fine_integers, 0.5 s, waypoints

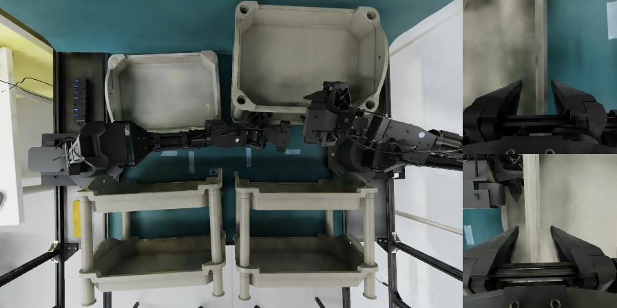R 124 -213 245, 40 41 -82, 91 -5 41, 44. L 126 -149 64, 34 -54 -77, -90 4 -43, 44. Camera -14 5 857, 3 -3 -100, -2 -100 3
12382,-21326,24515,20743,21595,9335,4440,12603,-14942,6408,18498,-21919,10261,4448

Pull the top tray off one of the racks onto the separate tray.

12388,-21266,24461,20739,21604,9324,4420,12742,-14787,5020,18591,-22124,10020,4437
